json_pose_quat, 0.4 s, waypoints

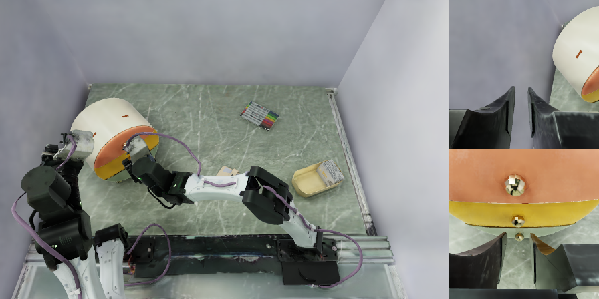R 254 264 149, 72 64 -28, 67 -75 1, 33. L 159 402 367, 90 42 -9, 27 -71 -64, 18. Camera -180 10 948, 52 -4 -85, -1 -100 4
{"right": {"position": [0.254, 0.264, 0.149], "rotation": [0.208, -0.747, -0.289, -0.562], "gripper": 0.033}, "left": {"position": [0.159, 0.402, 0.367], "rotation": [0.365, -0.731, 0.097, -0.569], "gripper": 0.018}}

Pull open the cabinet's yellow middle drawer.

{"right": {"position": [0.273, 0.283, 0.143], "rotation": [0.211, -0.750, -0.300, -0.550], "gripper": 0.034}, "left": {"gripper": 0.020}}
